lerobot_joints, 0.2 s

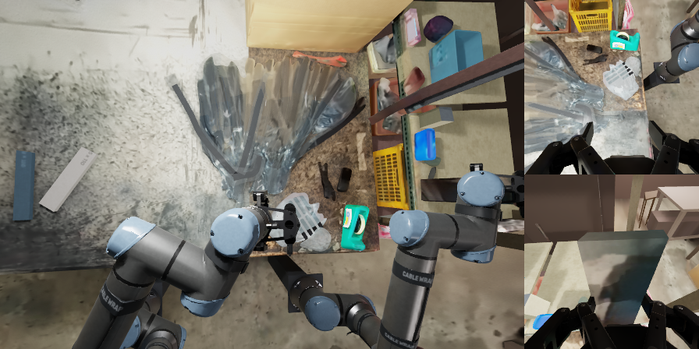R joints -96 -89 -78 -97 45 82, 454 -726 500, -1 -72 -70, -100 1 0, 71. L joints -118 -95 -69 -98 73 61, 382 -97 460, -2 -32 -95, -100 2 1, 87. Camera 450 22 1197, 7 -15 -99, -1 -99 15
{"right_j1.pos": -96.2, "right_j2.pos": -89.1, "right_j3.pos": -78.0, "right_j4.pos": -97.1, "right_j5.pos": 44.5, "right_j6.pos": 81.7, "right_grip.pos": 81, "left_j1.pos": -118.4, "left_j2.pos": -94.6, "left_j3.pos": -68.7, "left_j4.pos": -98.2, "left_j5.pos": 73.1, "left_j6.pos": 60.8, "left_grip.pos": 99}

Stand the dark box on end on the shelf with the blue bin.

{"right_j1.pos": -96.4, "right_j2.pos": -89.1, "right_j3.pos": -78.7, "right_j4.pos": -96.1, "right_j5.pos": 43.6, "right_j6.pos": 81.2, "right_grip.pos": 36, "left_j1.pos": -118.4, "left_j2.pos": -94.6, "left_j3.pos": -68.7, "left_j4.pos": -98.2, "left_j5.pos": 73.1, "left_j6.pos": 60.8, "left_grip.pos": 100}
